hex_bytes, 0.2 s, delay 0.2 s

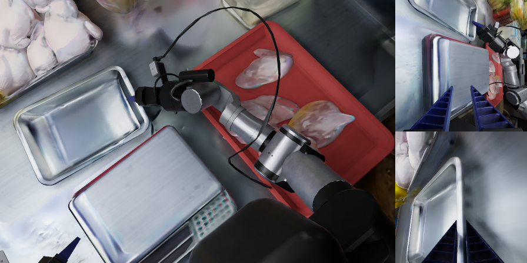R -210 1000 461, -81 51 28, 58 76 30, 14. L -276 814 20, 27 60 75, 51 -76 41, 32. Camera 1026, 0 94 33, 100 0 0

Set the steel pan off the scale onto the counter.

8027FA7FE7F97F57FCB01800800800800800800AF8
